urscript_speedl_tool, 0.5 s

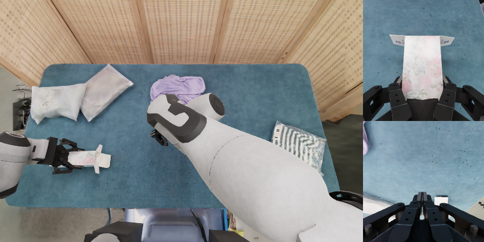R -103 744 229, -62 79 -2, 3 0 -100, 1. L -416 818 143, 58 81 0, 1 -1 -100, 53. Camera 873, 0 93 36, 100 0 0

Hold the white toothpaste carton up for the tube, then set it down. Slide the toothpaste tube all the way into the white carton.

speedl(in_tool([0.000, 0.000, 0.000, 0.00, 0.00, 0.00]), a=5) # right
rq_move(255) # right
speedl(in_tool([-0.036, 0.002, 0.005, 0.01, -0.07, 0.00]), a=5) # left
rq_move(215) # left
